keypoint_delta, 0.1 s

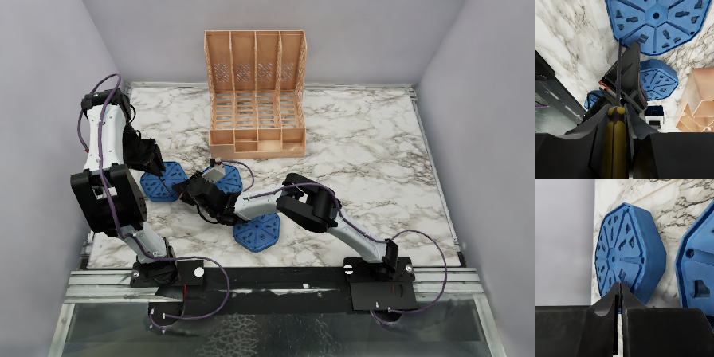R -253 923 474, -63 33 70, 52 85 6, 0. L -282 797 459, 9 99 -9, 11 8 99, 17. Camera 967, 3 88 48, 100 -3 0

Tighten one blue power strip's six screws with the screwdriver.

R501503499502506500503505500 L503504500505498476488502518
